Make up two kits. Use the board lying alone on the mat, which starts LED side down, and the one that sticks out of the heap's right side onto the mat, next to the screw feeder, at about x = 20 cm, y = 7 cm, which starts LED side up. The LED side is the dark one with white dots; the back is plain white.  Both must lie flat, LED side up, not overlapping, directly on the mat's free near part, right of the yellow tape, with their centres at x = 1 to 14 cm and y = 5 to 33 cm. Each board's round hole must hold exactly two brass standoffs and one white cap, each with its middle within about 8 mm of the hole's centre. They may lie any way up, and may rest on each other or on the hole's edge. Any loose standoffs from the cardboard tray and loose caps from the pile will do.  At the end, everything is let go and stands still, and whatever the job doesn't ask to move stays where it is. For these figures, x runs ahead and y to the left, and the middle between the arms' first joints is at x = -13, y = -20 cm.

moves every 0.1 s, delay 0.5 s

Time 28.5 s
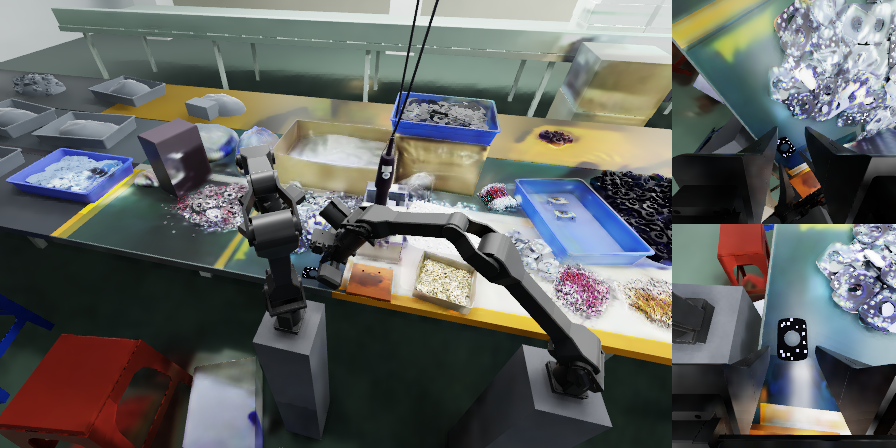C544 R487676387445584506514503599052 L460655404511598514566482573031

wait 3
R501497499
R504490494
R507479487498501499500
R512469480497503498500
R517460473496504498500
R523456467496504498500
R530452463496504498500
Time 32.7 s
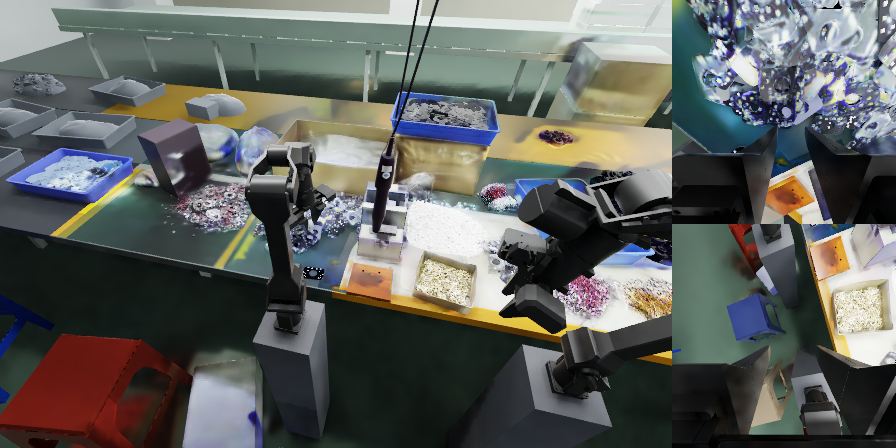C544 R571620325462593501545518588052 L484668423506600504571493570031

hold
hold
L500502500
L500505500
L501506500
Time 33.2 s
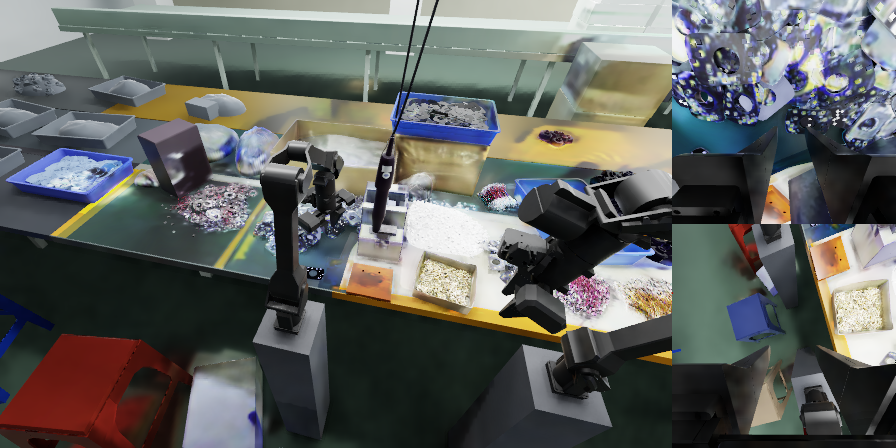C544 R571620325462593501545518588052 L492673426504600503572495570031

L500506500
L500505500
L500505500
L501505500
L501505500
L500505500
L500505500
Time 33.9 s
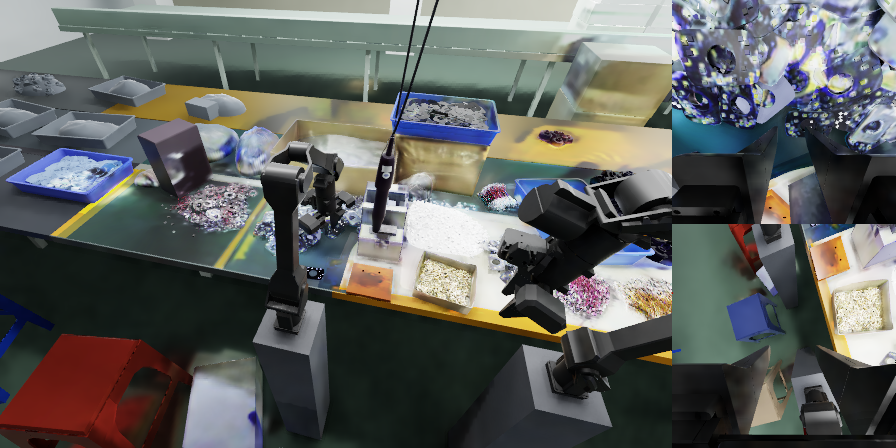C544 R571620325462593501545518588052 L492675426504600503572495570031

L500505500
L500505500
L501505500
L501504500
L500503500
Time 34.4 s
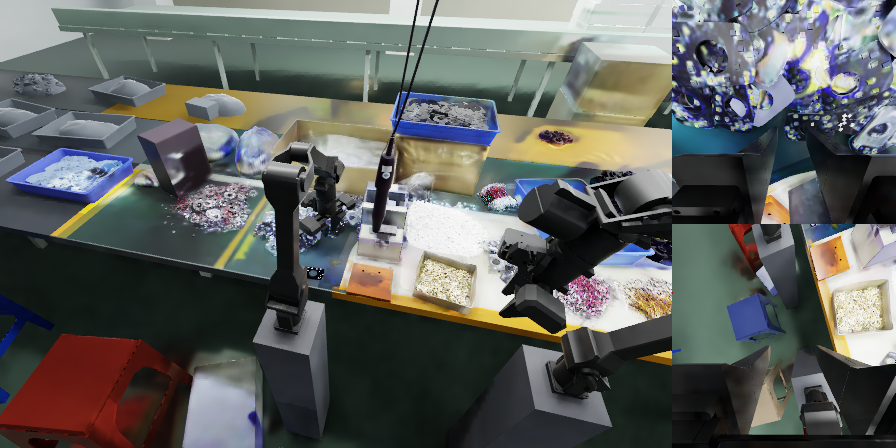C544 R571620325462593501545518588052 L492677426504600503572495569031

L500503499
L500503499
L500502499
L500502499
L500502499
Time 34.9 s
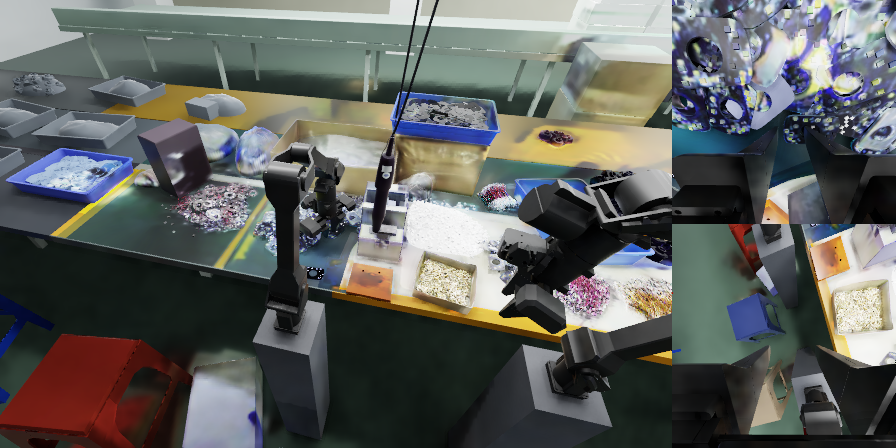C544 R571620325462593501545518588052 L492678426504600504572495569030

L500502499
L500503499
L500503499
L500502499
L500502499
L500502499
L500502499
L500503499
L500502499500500500495
L500501499500500500495
L500501499500500500490
L499501499499500500490
L498496497499500500490
L497489497500500500491
L498485497500500500491
L498485499500500500495
L498485498500500500495
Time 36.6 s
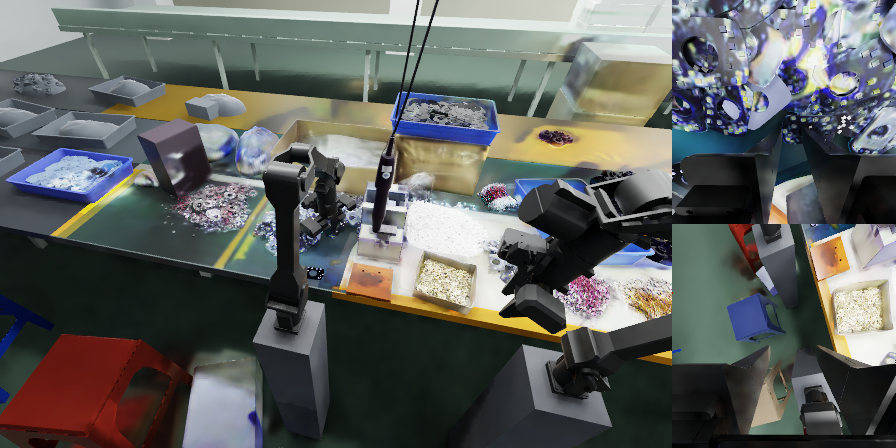C544 R570620325462593501545518588052 L493678427504600505572493569020

L498489498500500500495
L499494500500500500505
hold
hold
hold
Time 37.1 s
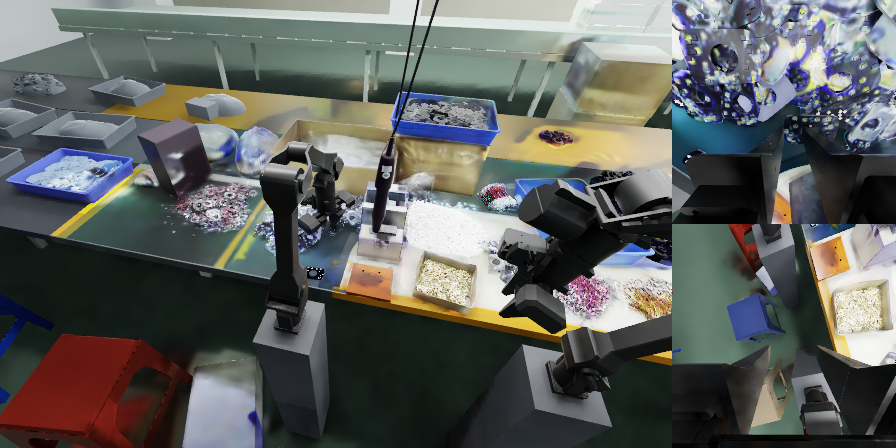C544 R570620325462593501545518588052 L492673425504600504572494570018

hold
L492499495
L471495482500502500500
L449493464499504501500
L441494448499504500500
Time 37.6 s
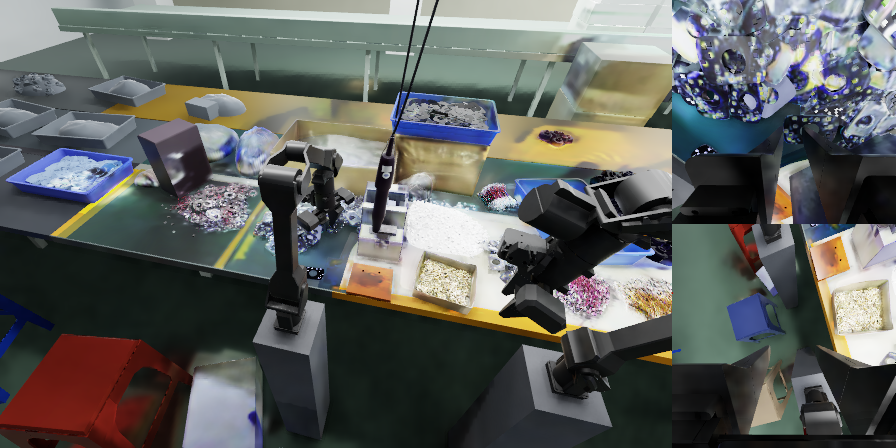C544 R570620325462593501545518588052 L491671425504600504571494570018

L447499440499504500500
L461504445499504500500
L479504463499503500500
L493502484
L499500497
hold
